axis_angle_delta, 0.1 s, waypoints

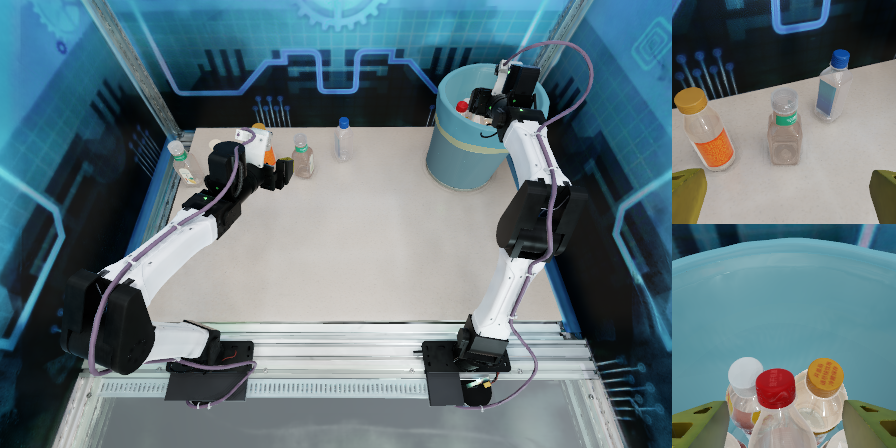R 609 -406 265, 87 -14 -47, -16 -99 0, 54. L 418 162 253, 88 -29 -37, -32 -95 -1, 80. Camera -116 0 852, 50 0 -86, 0 -100 -1

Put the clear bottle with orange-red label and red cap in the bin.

right position: -1.8 0.0 6.3; rotation: -0.32 -0.30 -0.90 0.6; gripper: 5.5
left position: -0.1 0.0 -0.1; gripper: 8.1
